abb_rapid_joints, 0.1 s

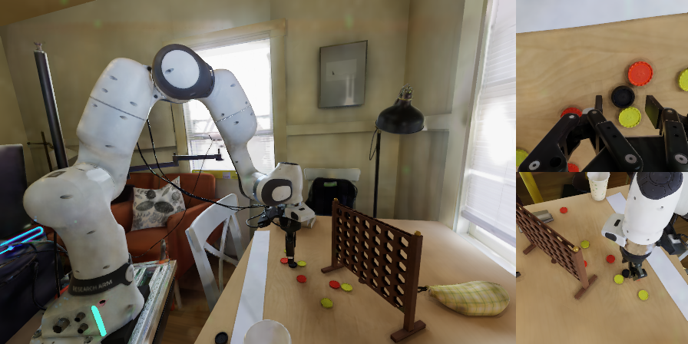R joints 5 28 9 -128 -11 156 46, 524 141 39, 0 0 -100, 37 93 0, 53. Camera 309 -522 492, 16 97 -19, 98 -17 -5
MoveAbsJ [4.6,28.3,9.1,-127.6,-11.2,155.7,45.7], vmax, fine, tool0;
g_MoveTo 52.9;

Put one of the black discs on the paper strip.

MoveAbsJ [5.0,30.3,8.7,-126.1,-11.5,156.2,46.0], vmax, fine, tool0;
g_MoveTo 53.6;
